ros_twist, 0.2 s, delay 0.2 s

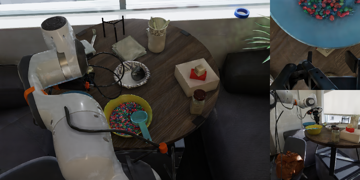R 779 -112 51, 13 -8 -99, 59 81 1, 63. Camera 144 -2 779, 55 -31 -78, -50 -87 -1

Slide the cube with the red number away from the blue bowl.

twist: {linear: {x: 0.002, y: -0.001, z: 0.001}, angular: {x: 0.00, y: 0.00, z: 0.00}}
gripper: {position: 0.064}
